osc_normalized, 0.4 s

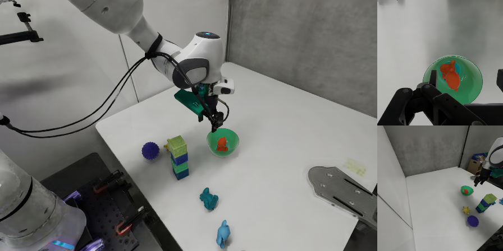R 578 -34 223, 1 0 -100, 8 100 0, 77. Camera 180 -409 733, 46 57 -68, 75 -66 -5

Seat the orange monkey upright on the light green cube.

[0.234, -0.033, -0.160, 0.007, 0.000, 0.130, -0.59]
